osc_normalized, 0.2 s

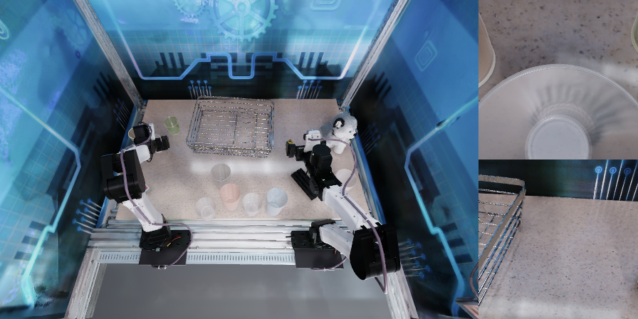R 353 -251 201, 95 9 -29, 10 -100 2, 93. L 437 418 56, 65 16 -74, 25 -97 0, 86. Camera -170 1 957, 50 1 -87, 1 -100 0

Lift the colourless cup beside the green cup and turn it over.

[0.000, 0.000, 0.000, 0.000, 0.000, 0.000, -1.00, -0.002, -0.002, -0.003, -0.006, -0.003, 0.000, -0.83]
